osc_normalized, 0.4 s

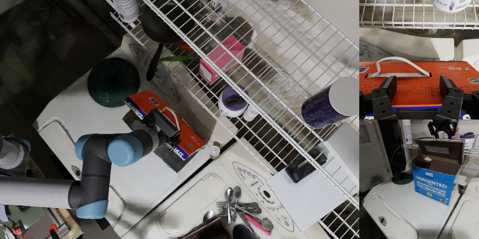R 634 -281 401, 53 5 -85, 9 -100 0, 56. Camera 523 -465 1448, 15 17 -97, 77 -64 0

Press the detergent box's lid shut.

[-0.252, -0.019, -0.380, 0.000, 0.000, 0.000, -0.31]
